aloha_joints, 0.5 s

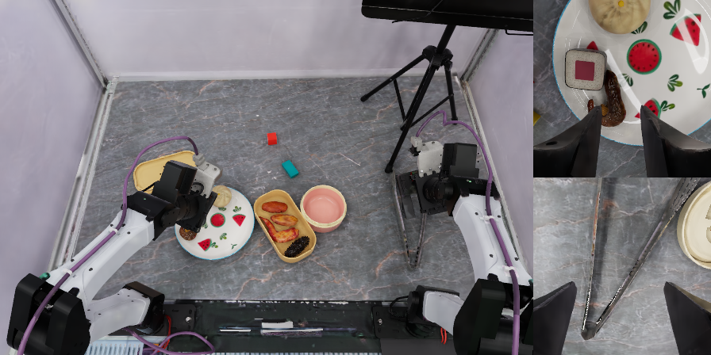R joints -9 66 46 -40 -7 -20, 254 -330 99, 50 5 -87, 22 -97 7, 84. L joints -23 64 39 -34 0 7, 229 208 81, 48 -21 -85, -49 -87 -5, 34. Camera -169 7 969, 49 3 -87, 1 -100 -3
[-0.410, 1.112, 0.680, -0.589, 0.004, 0.114, 0.41, -0.153, 1.160, 0.796, -0.701, -0.122, -0.352, 1.00]

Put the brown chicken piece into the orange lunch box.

[-0.357, 1.050, 0.594, -0.491, -0.007, 0.010, 0.40, -0.153, 1.160, 0.796, -0.701, -0.122, -0.352, 1.00]
